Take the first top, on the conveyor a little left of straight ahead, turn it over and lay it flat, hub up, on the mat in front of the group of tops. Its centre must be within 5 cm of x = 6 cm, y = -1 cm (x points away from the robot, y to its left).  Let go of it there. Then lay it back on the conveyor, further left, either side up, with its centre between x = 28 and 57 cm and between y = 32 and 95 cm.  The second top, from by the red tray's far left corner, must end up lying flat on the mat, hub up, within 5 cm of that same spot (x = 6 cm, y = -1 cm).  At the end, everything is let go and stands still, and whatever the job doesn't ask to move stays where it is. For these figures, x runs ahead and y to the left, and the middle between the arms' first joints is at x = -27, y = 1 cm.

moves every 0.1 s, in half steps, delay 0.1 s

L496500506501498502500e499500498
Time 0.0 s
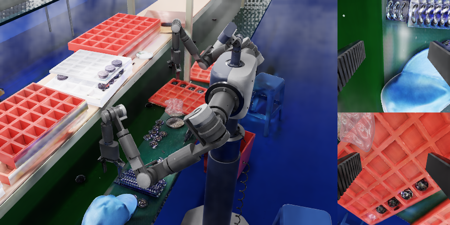C535 R511774752501600500469500595074e559752761 L432801553500600498593499464073e476771518

R503502497 L487506520504490509500e502502495
R503502497 L469508541509482518500e505504491
L459506560513476523500e506502487
L455502576519474525500e505502485
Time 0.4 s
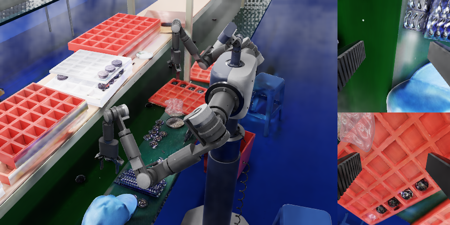C535 R511774752501600500469501595074e559752761 L425801561490599504596511475073e476771516

L458500588523474525500e506502483
L468496597529474523500e508504482
L481492596529478518500e508504482
L492492592529482514500e506502483
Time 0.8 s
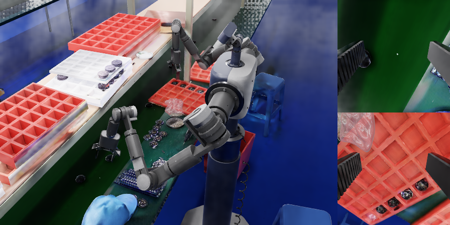C535 R511774752501600500469500595074e559752761 L416799582469593520595532500073e476771513

L500492580528486510500e507504484
L508496557519492505500e506504489
L509502533512496502500e504502494
L506504510e503502497
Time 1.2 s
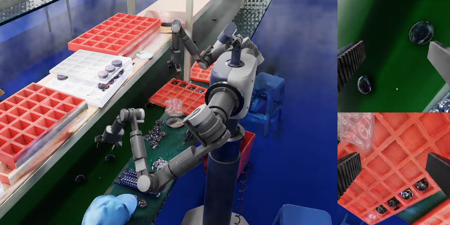C535 R511774752501600500469500595074e559752761 L415796598460585533592537516073e477771511

L506506498
L503506497
L503506497
L503506497
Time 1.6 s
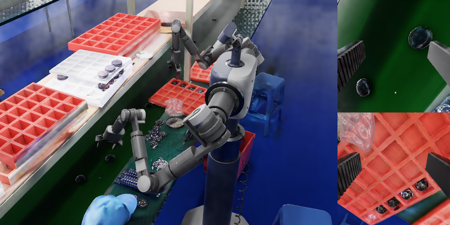C535 R511774752501600500469500595074e559752761 L416796599460585534591537517073e477771510

L501502497
hold
L502512506502498495500e500500496
L504536520514492481500e501498482
L503554529527482470500e503496469
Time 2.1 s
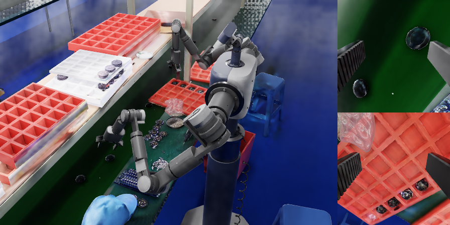C535 R511774752501600500469500595074e559752761 L416798600463585536593533519073e478771509

L499562524533474463500e505496459
L496554517529474465500e504494462
L493534505516482476500e502496478
L494514496505492491500e501498491
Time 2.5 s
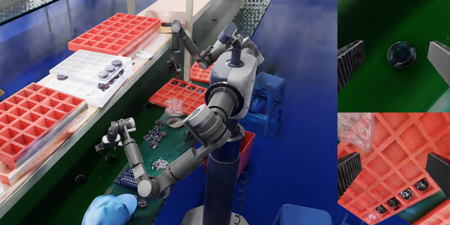C535 R511774752501600500469500595074e559752761 L417809606476583550592503538073e478771503

L497504497
hold
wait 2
L501506502
L504512505
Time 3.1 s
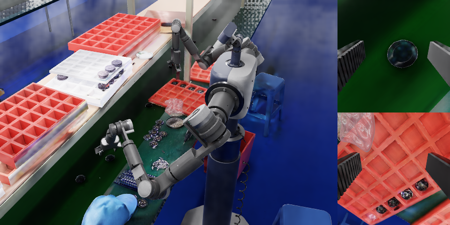C535 R511774752501600500469500595074e559752761 L416810606477583550591501540073e478771502

L507518506
L507522508499500498500
L507524508499500498493
L506524509499500498493
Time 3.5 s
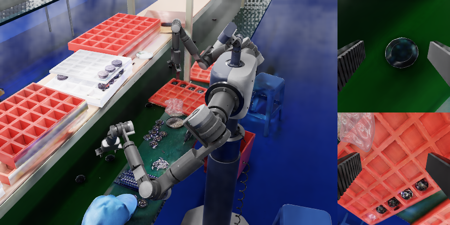C535 R511774752501600500469500595074e559752761 L417814607477584550591501541073e480772502

L507526506497500499493
L504526505
L503522503
L502520499
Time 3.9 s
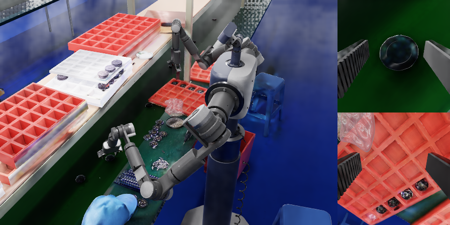C535 R511774752501600500469500595074e559752761 L417819608477584549591501541066e481773503

L500510500500502500470
L500504500500502500470
L499500498500500500481
L500500500500500500486
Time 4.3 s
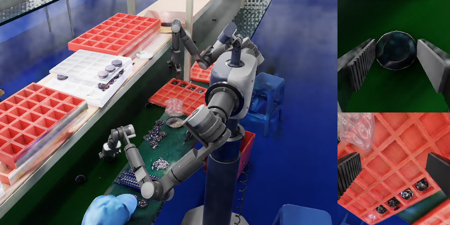C535 R511774752501600500469500595074e559752761 L418821608478584549591501540050e481774503

L500500500500500500486
L500500500500500500486
L500486500
L500472500
L507454506506498493490
L513440512513498488490
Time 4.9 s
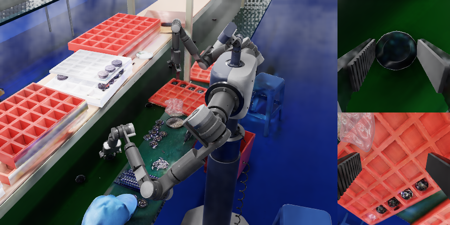C535 R511774752501600500469500595074e559752761 L419818608479584550592499540050e481773503

L520442518519496482490
L528448521523496476490
L529450523526496472490
L531450522526494472490e511514506
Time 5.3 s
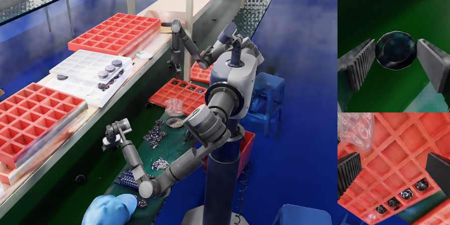C535 R511774752501600500469500595074e559752761 L424806612491578561589479540050e480772503

L531452522526494472490e514516507
L534452525527496472490
L531454522526494472490
L532454521525494471490
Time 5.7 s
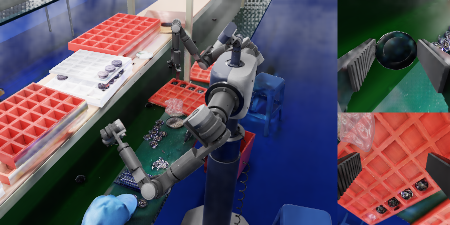C535 R511774752501600500469500595074e559752761 L431795617503566575580454537050e482775504

L533454523526496472490
L533452523526494472490
L532454521525494471490
L535454523526496472490
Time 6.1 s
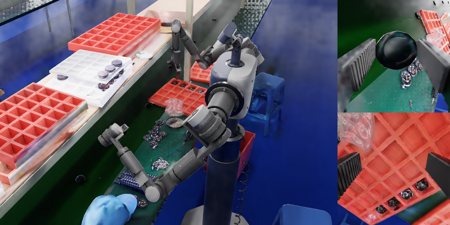C535 R511774752501600500469500595074e559752761 L438785622512548587567431529050e486779505

L533454523526496472490
L535454523525496471490
L535456523524496473490
L533454523526496472490
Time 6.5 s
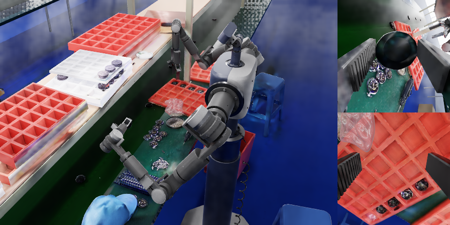C535 R511774752501600500469500595074e559752761 L445775627518528594549415516050e493784507

L535454523525496471490
L535454523525496471490
L535456523526496472490
L535454523526494472490
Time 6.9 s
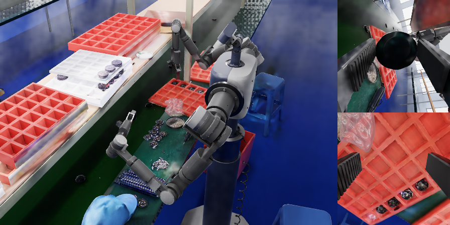C535 R511774752501600500469500595074e559752761 L452764632518506598530405500050e503790512

L538452524527494470490
L538456524527496470490
L535456523525496471490
L535454523525496471490
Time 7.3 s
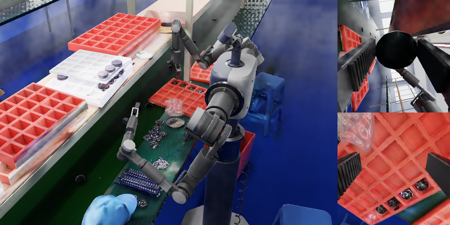C535 R511774752501600500469500595074e559752761 L459754637513483598509402482050e516795518

L528466517520498479490
L520480511512498487490
L509490507506500493490
L505498502e499500492
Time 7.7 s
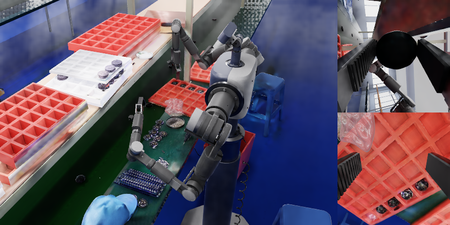C535 R511774752501600500469500595074e559752761 L464747640508470595497405470050e526797523

Le496500489
hold
hold
hold
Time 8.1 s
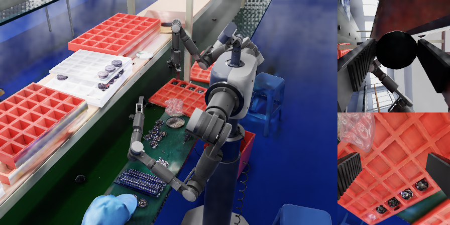C535 R511774752501600500469500595074e559752761 L465747640508469595496405469050e526797523

R499500496498500501500e501504497
R496500491490500506500e502512495
R491498484482500514500e507524491
R490498480477500518500e511532485
R492496480472502522500e514538481
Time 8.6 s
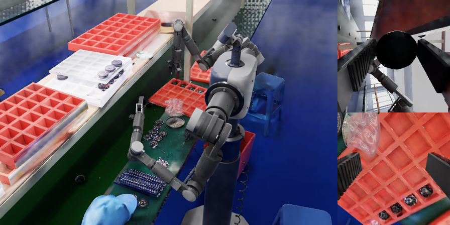C535 R510774750494599491468507595074e560755760 L465747640508469595496405469050e526797523

R493494483469504525500e518544480
R497494493472506526500e521544478
R503494501474508526500e522542480
R507494506477510524500e523538482
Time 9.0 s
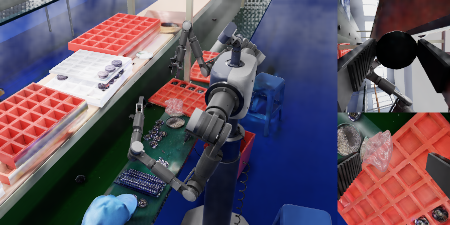C535 R509771747475592471468520592074e564763756 L465747640508469595496405469050e526797523

R508496510482510520500e522532485
R509498511488508513500e517524489
R507500508492506507500e510514494
R503500503e505506496
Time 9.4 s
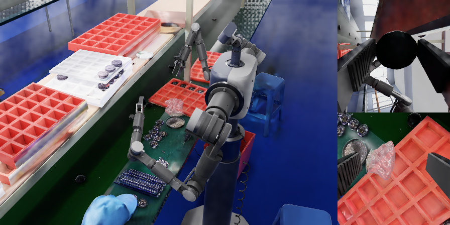C535 R510770749461584463470527592074e567769753 L465747640508469595496405469050e526797523

hold
hold
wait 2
R495502493501496502500e500504496
R478510472499486509500e502514484
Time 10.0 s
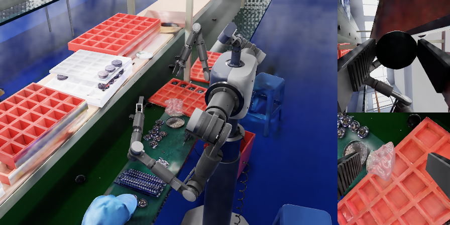C535 R510770749460583462470527591074e568770752 L465747640508469595496405469050e526797523

R457520442497474519500e505526470
R443526411495464526500e507536454
R432528381491458532500e510542440
R427524352485454538500e515548429
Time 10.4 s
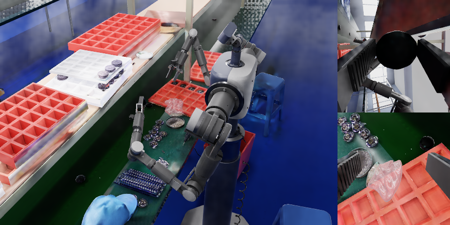C535 R499773735456575452447521582074e569776745 L465747640508469595496405469050e526797523

R430514328481454544500e521550418
R435498313475458549500e524550410
R445480304470462553500e530546404
R456464304465470553500e533542400
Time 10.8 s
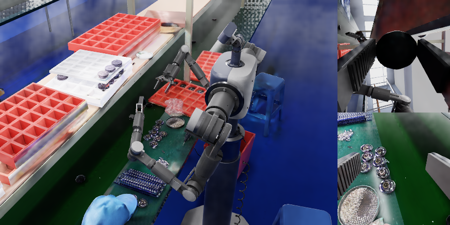C535 R483773699452549427418504557074e574786728 L465747640508469595496405469050e526797523

R465448318462480550500e537536399
R472436339460488546500e538528403
R476432365460496540500e535520410
R480438392463502532500e534514417
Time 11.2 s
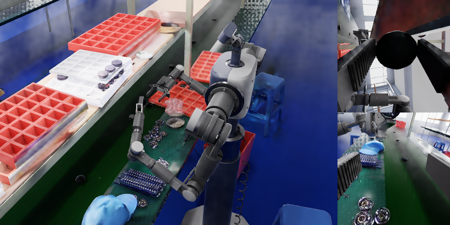C535 R475760663451508413414484548074e581793709 L465747640508469595496405469050e526797523

R483446416469506523500e531510427
R484456440474508517500e524504443
R490468459481506512500e518502458
R497484475489502504500e509500475
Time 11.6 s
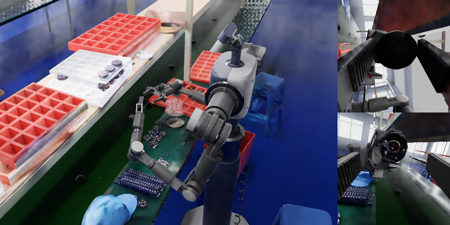C535 R470749648448481417419479556074e586795695 L465747640508469595496405469050e526797523

R498494490e504500490
hold
hold
hold
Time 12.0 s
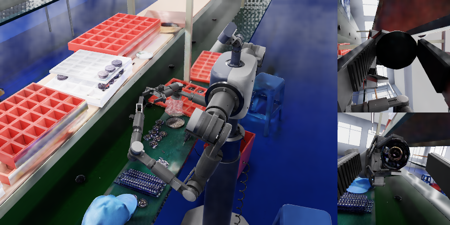C535 R470748646447477418420481557074e587795692 L465747640508469595496405469050e526797523

hold
R496498495
R493496488
R490494485
R487492484e494498513
R486492482501500502494e496500517 Le493498481
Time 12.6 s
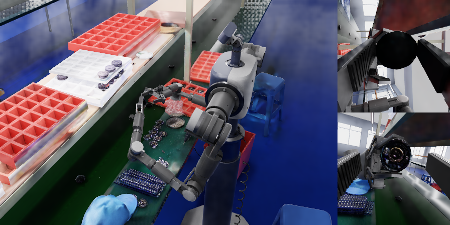C535 R468747643447477418420481557074e587794691 L465747640508469595496405469050e526797522

R488496481501500502494 Le492498480
R488494481500500500493
R488492481
R487492484e493498516
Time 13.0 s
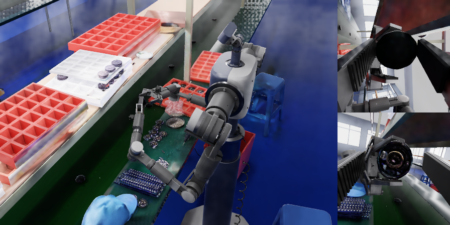C535 R466746639447477418420480557068e585794693 L465747640508469595496405469050e525797521

R490492487e494500522
R496500491502500499468
R499500498500500500468 Le496498489
R500500500500500500479 Le496498489
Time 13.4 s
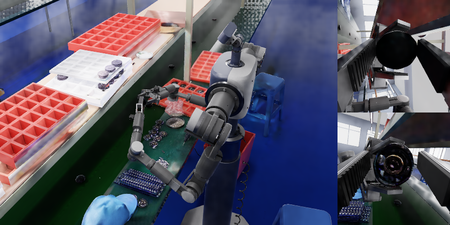C535 R464745637447477418420481557052e584794694 L465747640508469595496405469050e525797520

R500500500500500500489
R500500500500500500489
R500500500500500500489
L500500500500500500525
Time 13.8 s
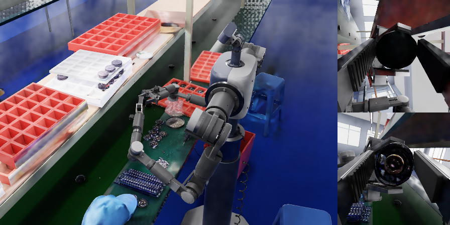C535 R464745637447477418420481557047e584794694 L465746640508469595496405469050e524797519

L500500500500500500525
L500500500500500500521
L500500500500500500506
hold
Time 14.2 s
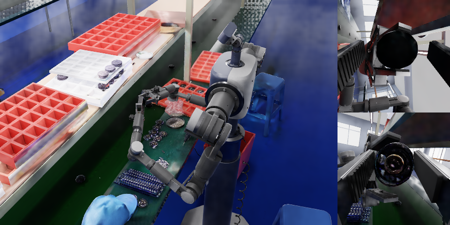C535 R464745637447477418420481557047e584794695 L465747640508469595496405469073e524797519

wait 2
R509484511 L491484489
R517470521 L482468477
R519466527 L479462474
R521464526 L479462474
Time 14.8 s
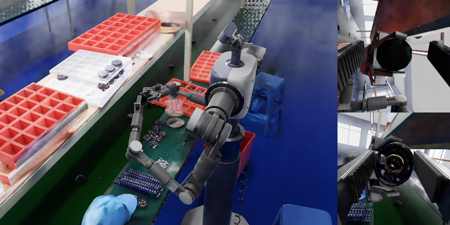C535 R466741639447477418420481557047e584794697 L463743637508469595495405469073e522796518

R513480516e502500525 L487478484
R502496506e500500517 L496494495
hold
hold
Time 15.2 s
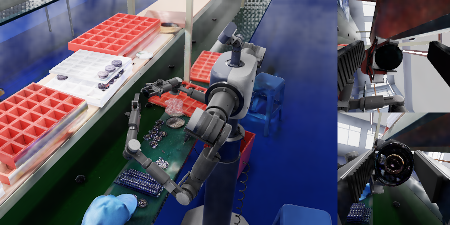C535 R468737643447477418420481557047e584794701 L461739635508469595496405469073e519796516

R508508477506492500490e492496507
R533536422522474495490e470488527
R568584369546456490490e445476550
R600642363570444487490e423460572
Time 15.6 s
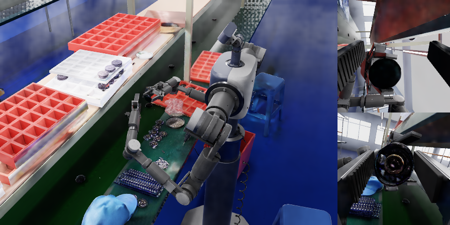C535 R474744631458489410413477543047e580792705 L461739635508469595496405469073e519796516

R616698408588442482490e411444585
R611730487599450477490e411430590
R591734571605462477490e417422588
R561696635598476482490e428420579
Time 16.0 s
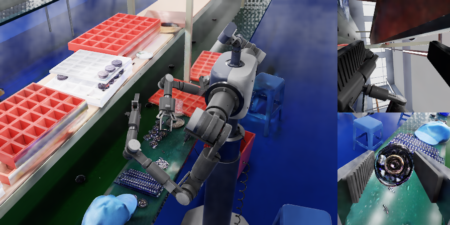C535 R498788619499554416402483491047e564781720 L460739635508469595496405469073e519796516

R536636647579486488490e448432564
R512572605547494494490e470456538
R500524543517498500490e489482515
R499504509
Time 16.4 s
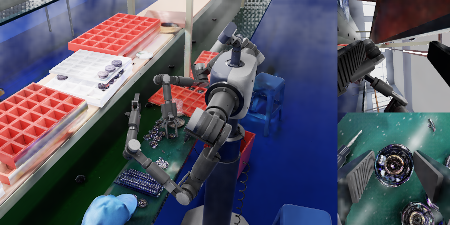C535 R505813642511586450402500478047e554769732 L461739635508469595496405469073e519796516

hold
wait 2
R500508500
R500516500
R500522500
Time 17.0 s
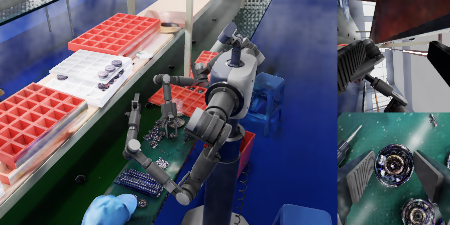C535 R505814643511587451402499478047e555769732 L461739635508469595496405469073e519796516

R500526500
R502524499
R502520499
R500512500502500499518
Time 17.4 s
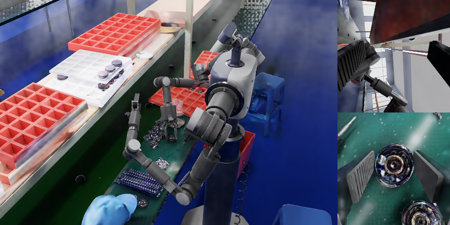C535 R504819643510587451402499478047e556770732 L461739635508469595496405469073e519796516

R501504502502500499518
R500500500500500500515
R502500499500500500505
hold
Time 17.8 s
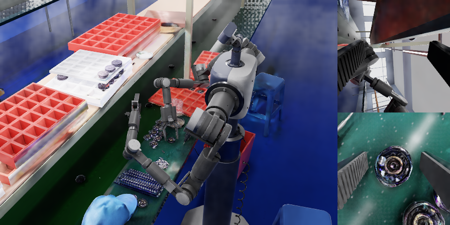C535 R504820644511587452402500478063e556770732 L460739635508469595496405469073e519796516

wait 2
R500476500
R500454500
R497446499
R496442500
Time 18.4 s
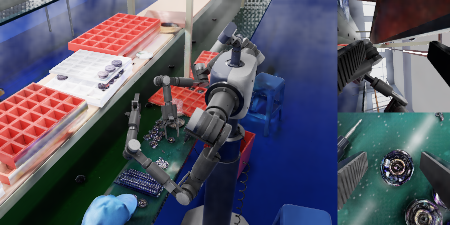C535 R505816644512587452402501478063e555769732 L460739635508469595496405469073e519796516

R497466499
R497490499
hold
hold
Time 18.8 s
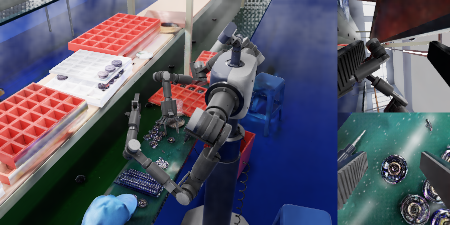C535 R505809644511587452402500478063e552767733 L460739635508469595496405469073e519796516

R481502518500506500500e505500507
R436504565500520500500e508500520
R387508632501536502500e515496537
R361510696501550502500e519492553
R362510752502560499500e523486562
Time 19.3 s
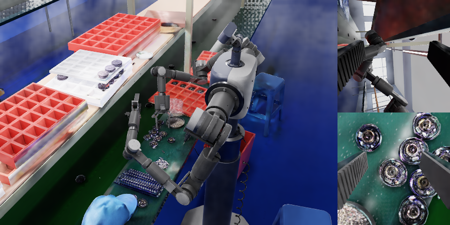C535 R488810663501587451400499496063e554766737 L460739635508469595496405469073e519796516

R386506785501562497500e525482568
R424500781497558499500e526480565
R460496758497552499500e527480560
R486494706498540501500e524482549
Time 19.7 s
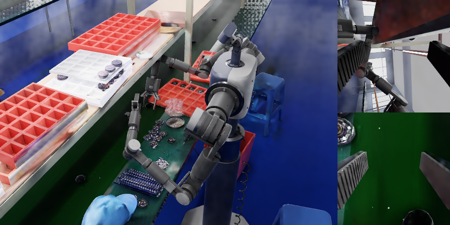C535 R467810719481587455407499537063e558762749 L460739635508469595496405469073e519796516

R499494626498524501500e516488530
R502498549500510500500e506496510
R501500508
hold
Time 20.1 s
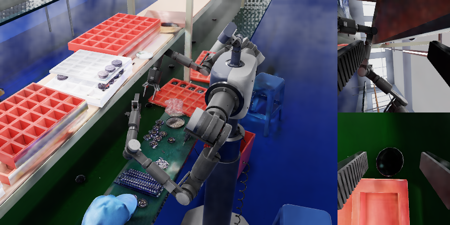C535 R466809741474587457414499551063e561760755 L460739635508469595496405469073e519796516

hold
hold
L513508512497502508500e497500503
L553526541487510527500e484496509
L605552572477520550500e466490518
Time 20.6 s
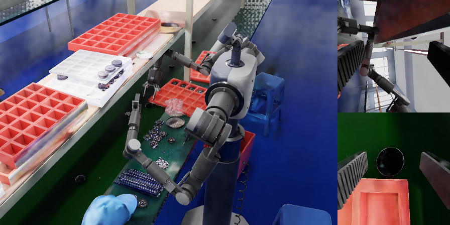C535 R466809741474587458414499551063e561760755 L463741637511472595500404472073e517795517

L640582586472530574500e453484528
L661618579468540593500e439478535
L655646558466548602500e432472540
L628664528464554609500e430466546
